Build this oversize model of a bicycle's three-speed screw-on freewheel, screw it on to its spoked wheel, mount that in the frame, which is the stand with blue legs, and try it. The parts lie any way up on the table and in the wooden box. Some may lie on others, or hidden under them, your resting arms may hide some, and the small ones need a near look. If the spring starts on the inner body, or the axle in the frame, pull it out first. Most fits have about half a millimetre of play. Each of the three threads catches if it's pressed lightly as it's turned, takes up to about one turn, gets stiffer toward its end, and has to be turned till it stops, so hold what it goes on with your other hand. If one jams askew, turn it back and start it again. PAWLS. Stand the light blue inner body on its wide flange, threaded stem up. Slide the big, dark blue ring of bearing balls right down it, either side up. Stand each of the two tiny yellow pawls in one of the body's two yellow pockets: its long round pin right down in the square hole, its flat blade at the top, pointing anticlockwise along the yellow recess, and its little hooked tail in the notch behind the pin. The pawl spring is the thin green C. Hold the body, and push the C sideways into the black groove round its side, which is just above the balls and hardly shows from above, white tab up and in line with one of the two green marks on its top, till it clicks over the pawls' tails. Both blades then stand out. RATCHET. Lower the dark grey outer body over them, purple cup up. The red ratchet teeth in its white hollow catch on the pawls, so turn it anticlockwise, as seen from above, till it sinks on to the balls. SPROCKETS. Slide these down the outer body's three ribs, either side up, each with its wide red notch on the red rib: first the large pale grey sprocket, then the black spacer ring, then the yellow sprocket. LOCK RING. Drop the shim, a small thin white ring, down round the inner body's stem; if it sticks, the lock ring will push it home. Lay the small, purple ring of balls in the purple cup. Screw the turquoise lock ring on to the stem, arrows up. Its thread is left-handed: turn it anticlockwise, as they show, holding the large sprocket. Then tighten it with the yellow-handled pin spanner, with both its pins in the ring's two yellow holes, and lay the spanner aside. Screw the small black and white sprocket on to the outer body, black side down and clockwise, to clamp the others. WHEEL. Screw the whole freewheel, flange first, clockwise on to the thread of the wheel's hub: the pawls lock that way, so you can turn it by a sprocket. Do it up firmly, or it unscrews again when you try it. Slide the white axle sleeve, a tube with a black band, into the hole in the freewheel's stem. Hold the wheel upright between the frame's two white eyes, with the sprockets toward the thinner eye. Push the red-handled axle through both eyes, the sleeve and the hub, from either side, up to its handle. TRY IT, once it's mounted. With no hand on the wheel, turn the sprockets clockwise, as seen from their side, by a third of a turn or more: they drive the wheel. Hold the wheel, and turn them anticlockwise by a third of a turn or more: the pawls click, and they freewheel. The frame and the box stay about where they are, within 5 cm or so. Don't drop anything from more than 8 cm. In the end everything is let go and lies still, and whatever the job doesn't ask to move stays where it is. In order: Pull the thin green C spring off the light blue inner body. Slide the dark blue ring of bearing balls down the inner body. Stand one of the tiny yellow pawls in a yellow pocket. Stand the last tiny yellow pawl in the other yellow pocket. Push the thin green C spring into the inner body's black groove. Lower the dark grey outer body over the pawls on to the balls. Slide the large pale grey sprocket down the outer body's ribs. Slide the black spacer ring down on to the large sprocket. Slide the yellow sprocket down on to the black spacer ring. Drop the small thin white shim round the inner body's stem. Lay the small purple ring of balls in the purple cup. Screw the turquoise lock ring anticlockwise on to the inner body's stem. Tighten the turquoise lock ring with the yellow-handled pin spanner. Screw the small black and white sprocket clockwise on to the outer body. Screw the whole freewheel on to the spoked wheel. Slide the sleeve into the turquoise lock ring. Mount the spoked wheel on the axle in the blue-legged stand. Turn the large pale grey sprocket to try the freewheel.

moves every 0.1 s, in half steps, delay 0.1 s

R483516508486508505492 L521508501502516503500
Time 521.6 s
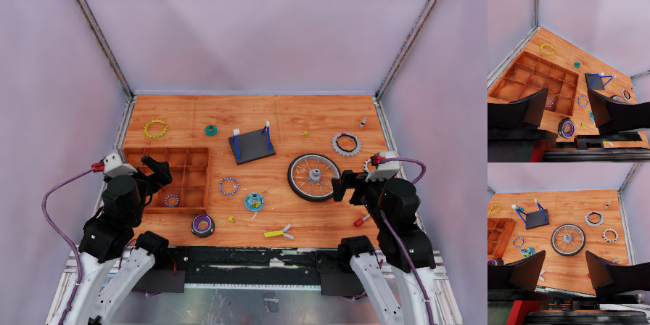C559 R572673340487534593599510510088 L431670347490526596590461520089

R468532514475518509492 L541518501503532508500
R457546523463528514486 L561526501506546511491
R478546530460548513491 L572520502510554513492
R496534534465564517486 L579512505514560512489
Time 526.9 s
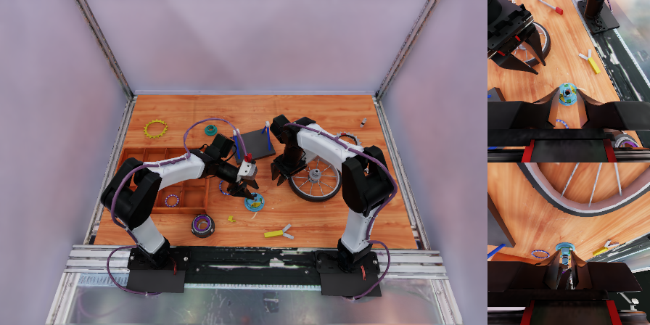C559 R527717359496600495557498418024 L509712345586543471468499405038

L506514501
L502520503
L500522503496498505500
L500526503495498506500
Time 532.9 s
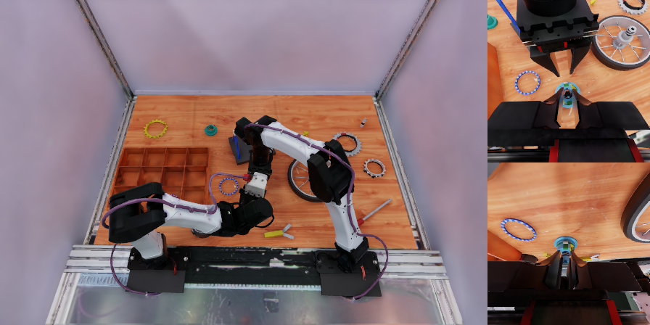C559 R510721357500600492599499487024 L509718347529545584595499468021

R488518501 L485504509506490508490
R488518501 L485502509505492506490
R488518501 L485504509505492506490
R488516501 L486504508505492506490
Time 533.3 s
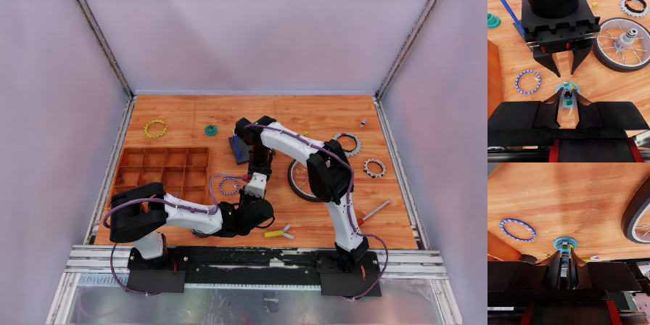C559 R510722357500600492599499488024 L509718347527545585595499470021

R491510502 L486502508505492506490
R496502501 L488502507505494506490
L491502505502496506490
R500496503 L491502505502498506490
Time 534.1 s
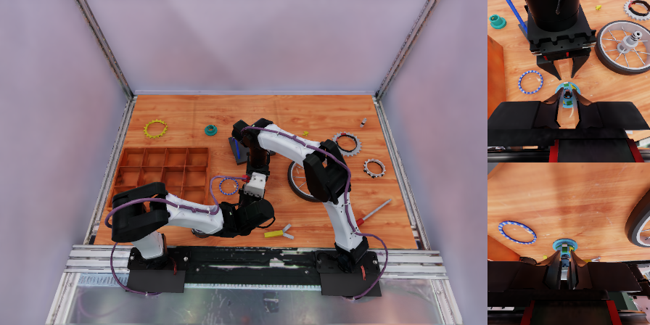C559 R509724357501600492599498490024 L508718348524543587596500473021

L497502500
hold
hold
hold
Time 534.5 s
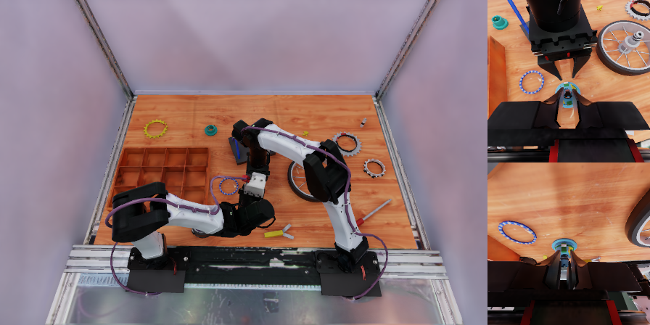C559 R509724357501600492599499490024 L507718348523543587596501474021

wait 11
R498502504
R497506510
R497506510
R497514510
R500524510
R500530507496498495500
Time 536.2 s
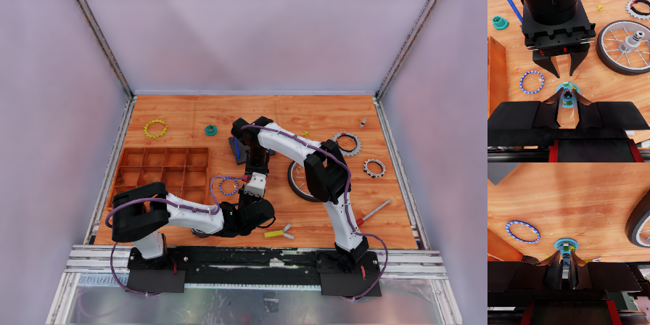C559 R507722358499600494599500490024 L507718348523543587596501474021

R502536503
R504532502
R503532500
R502534499
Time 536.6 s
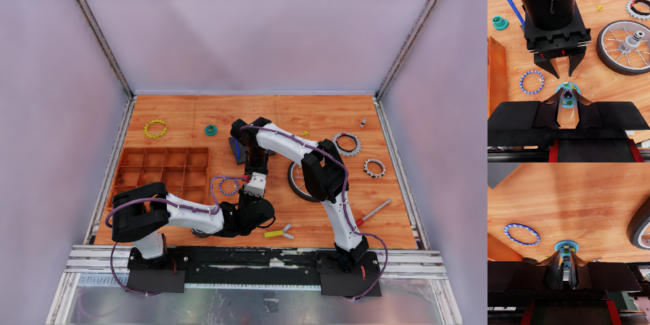C559 R507724359500600493600499490024 L507718348523543587596502474021

R502536499
R504540495
R504542492
R503538488
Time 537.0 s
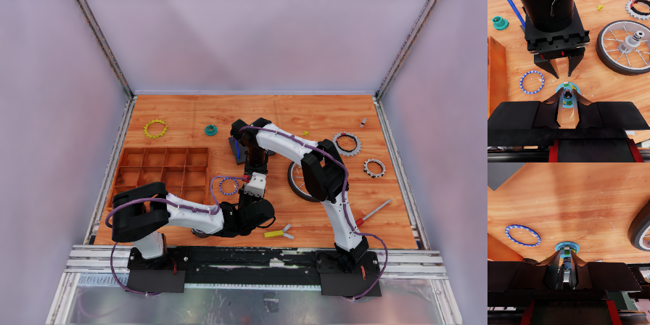C559 R507725359500600493600500490024 L507718348523543587596502474021

R501532484
R500528487
R501524489
R501522494
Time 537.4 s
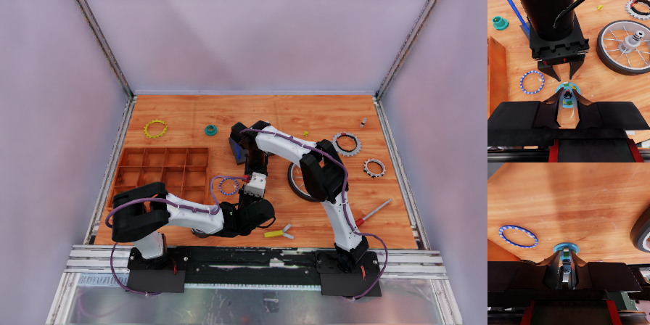C559 R507727357500600493600499491024 L507718348523543587596502474021

R502520496
R502520496
R504520495
R502518496
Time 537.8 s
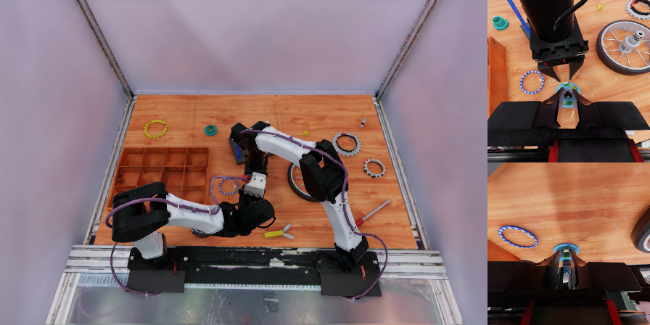C559 R507728357500600493600499491024 L507718348523543587596502474021

R500512497
R499508498
R499506498
R502506499
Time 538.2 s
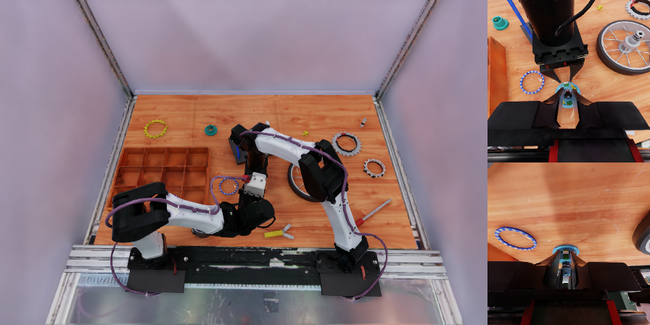C559 R507729357501600493600499491024 L507718348523543587596502474021

R502504499
R502504499
hold
hold
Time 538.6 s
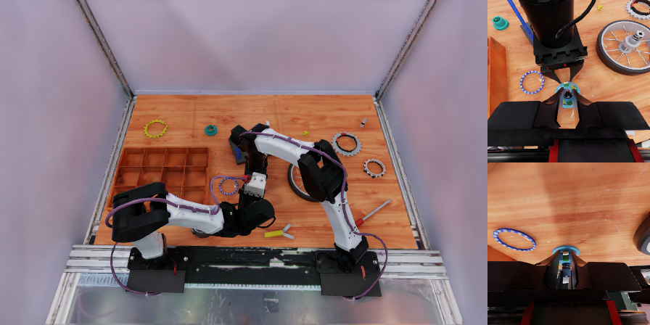C559 R507730357501600492600498491024 L507718348523543587596502474021

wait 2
R502500499
R500502497
R501504494
R501504494
R499502496
hold
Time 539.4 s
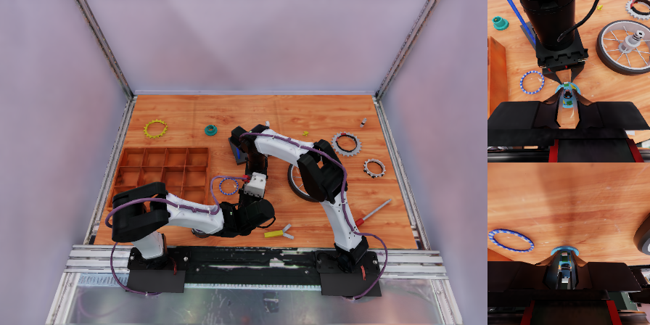C559 R508731356502600492600497491024 L507718348523543587596502474021

R496498501
hold
hold
hold
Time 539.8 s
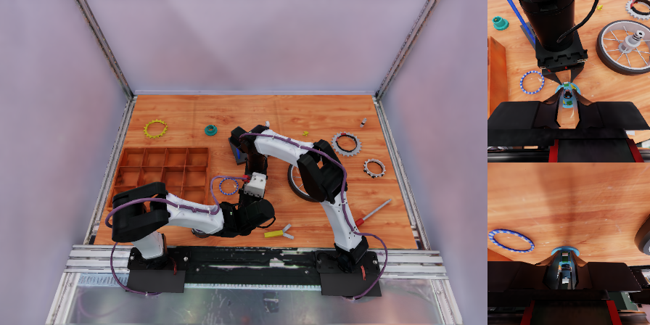C559 R507731356502600492600498491024 L507718348523543587596502474021

hold
hold
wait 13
R500498500500498500476
R500498500500498500476
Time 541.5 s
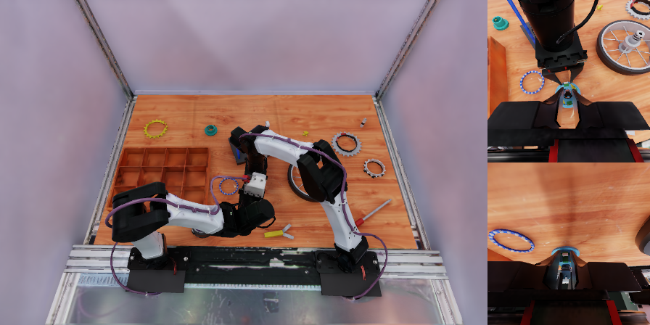C559 R507731356502600492600498491019 L507718348523543587596502474021

R500496500500498500486
R502496499499498498490
R500498500499498498490
R500496500500500500490
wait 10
R499498508
R501498514
R500498520
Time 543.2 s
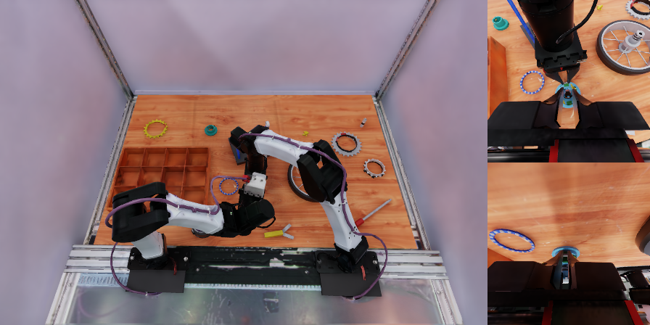C559 R507731356501600492600498491011 L507718349523542588596502474021

R503500523
R505504526 L505504496
R507506525 L506506495496504498490
R509508525 L508506494493504498490
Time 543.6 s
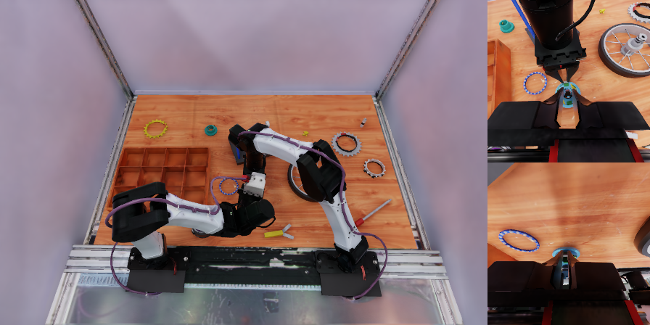C559 R506730358501600494600499492011 L506717349521541589597503476021

R511508527 L508506494493506498490
R514508527 L508506494493506498490
R514508527 L508506494495506496490
R513510520495502496490 L508506494495504496490
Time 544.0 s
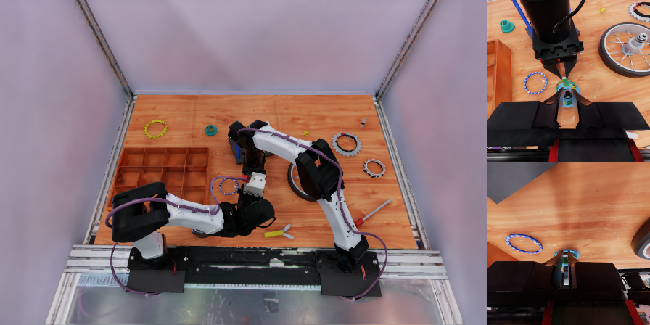C559 R505729362500600495600499492011 L506718349521541589597504475021

R513510520493502498490 L506504495495504496490
R516512518493502498490 L506504495496504498490
R517520509492500496490 L506504495496504498490
R518532501491500495490 L506502495495504496490
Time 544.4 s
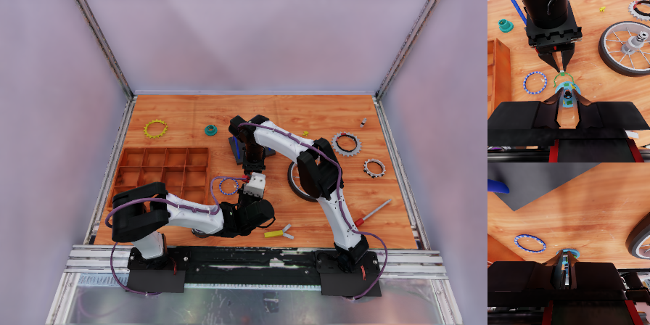C559 R505726365499600497600501492011 L506718349521541589597504475021

R518536497490500493490 L506504495496504498490
R515536496490502493490 L506504495496504498490
R515536496490502493490 L508502497495504496490
R513534497491502495490 L506502495495504496490
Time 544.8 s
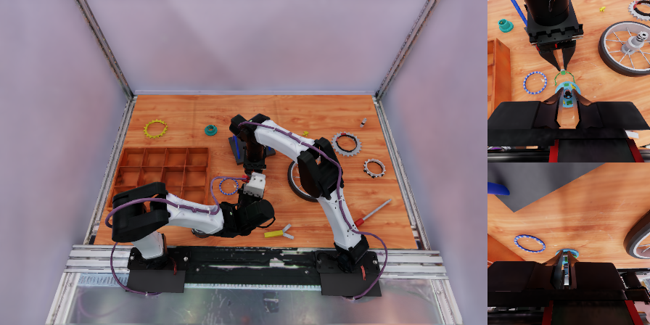C559 R506726365500600496600500492011 L506718349521541589597504475021

R512530499492502496490 L508502497495504496490
R509518498493502498490 L508502497496504495490
R503508498 L508502497496504495490
R501502494 L508502497495504496490
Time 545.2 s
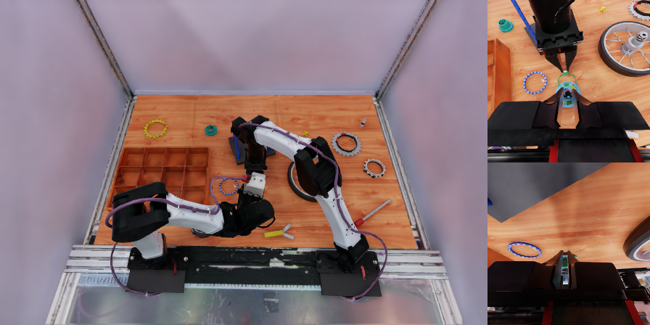C559 R508730366502600493600497491011 L506718349521541589597504475021

R498500494 L506504495496504498490
R499500496 L506504495
R499500496 L506502495496504498490
L506504495496504498490
L506504495496504498490
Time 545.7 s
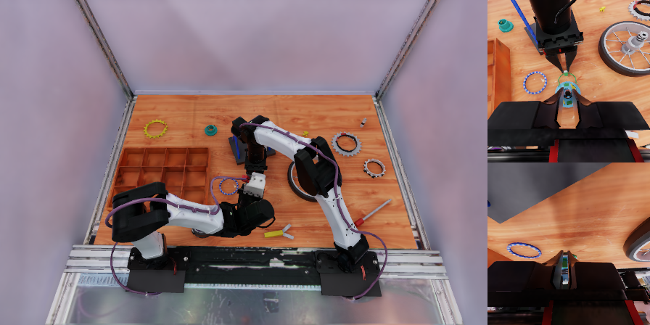C559 R508730366502600492600497491011 L506718349521541589597504475021

L508502497495504496490
L506502495496504498490
L506502495496504498490
L508502497495504496490
L508502497496504495490
L508502497496504495490
R513500500501514502490 L508502497495504496516
R523500500501530502490 L506504495496504498516
R534496502503544500490 L506476495496504498515
R531478517511552504490 L512428506503498490500
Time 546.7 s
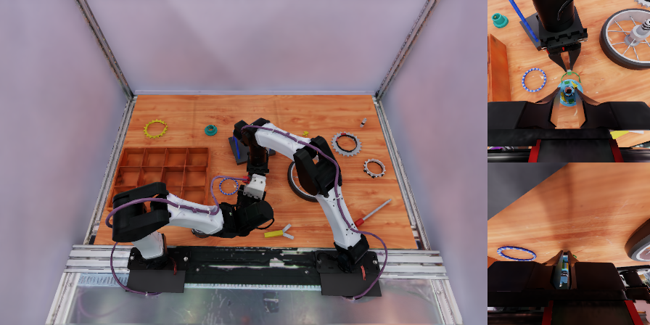C559 R510733363503599487599495486011 L505721347522546586596507472035

R533476523515554503490 L514400515502492486500
R534476524515556503490 L511386521499488483500
R532478526515556503490 L498404534490478480513
R530480530515556503490 L482432542480470480513
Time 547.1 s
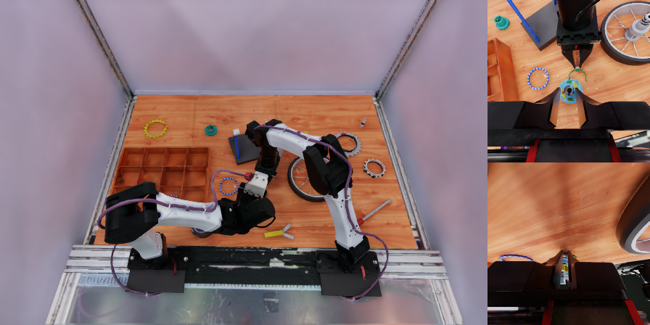C559 R517733362502599486593493463011 L505716346522551583595509470037

R530484530515554503490 L463464551469464483519
R532486528515552503490 L458478550464460482511
R522488526515540503490 L463482546463460481518
R512488526515530503490 L467484546463460481511
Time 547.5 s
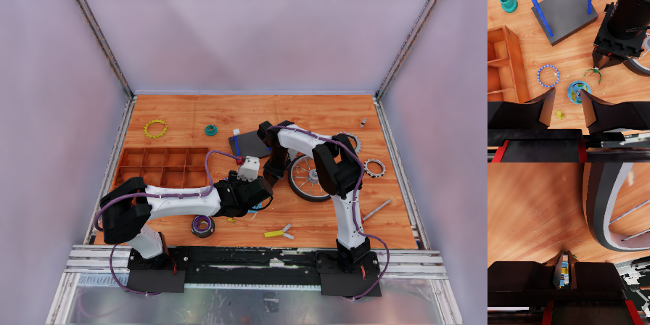C559 R523734362500599486581492442011 L497715352509566575598506483059

R501494527515518503490 L469492544462462484518
R497498525515512503490 L470494546462462486511
R497498525515510503490 L469494549462462486514
R497498525514508502490 L471492550465462487507
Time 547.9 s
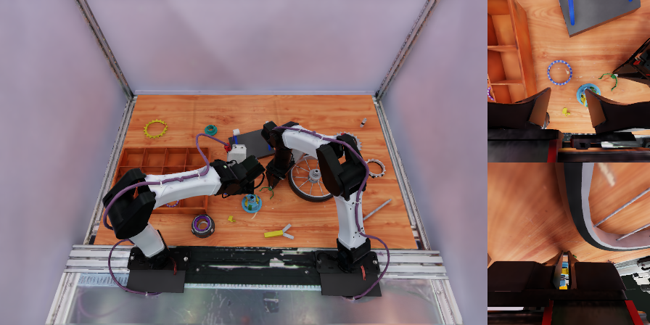C559 R525734362499599487577493437011 L488718357496582557600504500079

R497498525514508502490 L472494549467464487506
R497498525514508502490 L477494545473468488500
R497498525514508502490 L488490540481474489500
R497498525514508502490 L498492534491482489500
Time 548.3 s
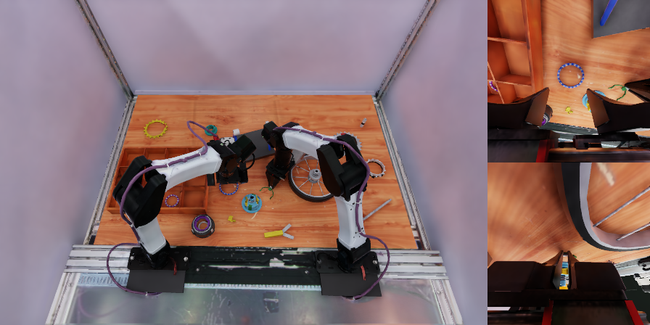C559 R525734362499599488577493436011 L481721361489593536599506515085

R497498525514506502490 L509492531501486489500
R497498525513506500490 L513494533507488490500
R497498525511506501490 L514494537513488490500
R497498525511504501490 L512496541514488492500
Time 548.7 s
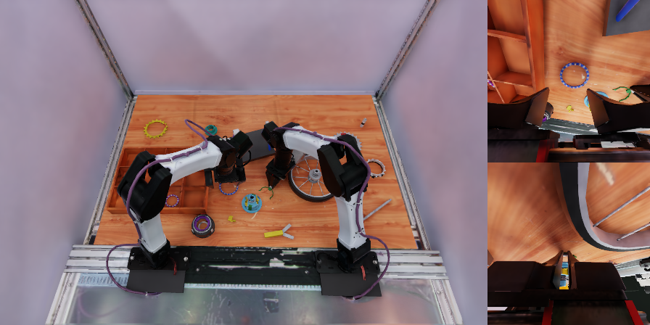C559 R524734362498599488576494435011 L480724360488596527598507518085

R498498524511504501490 L510498543515488491500
R497498522510504500490 L511500544515488491500
R499498521510504500490 L511498544515488491500
R499498518510502500490 L514492545518490491500
